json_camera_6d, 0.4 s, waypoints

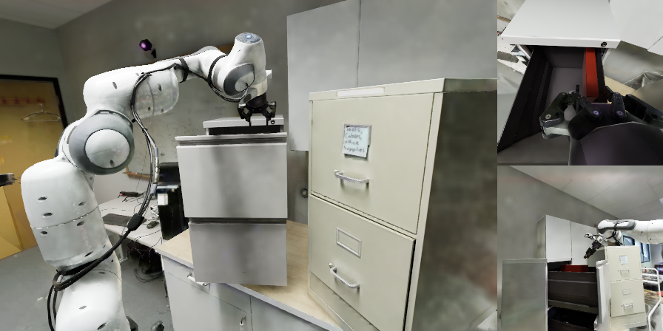R 40 -167 952, 12 55 83, 99 -1 -13, 60. Camera 738, -5 -97 -24
{"arm": {"position": [0.040, -0.167, 0.952], "rotation": [0.058, -0.835, 0.546, 0.992, -0.015, -0.129], "gripper": 0.060}}

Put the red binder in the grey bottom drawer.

{"arm": {"position": [0.070, -0.127, 1.068], "rotation": [0.042, -0.846, 0.531, 0.993, -0.023, -0.116], "gripper": 0.060}}
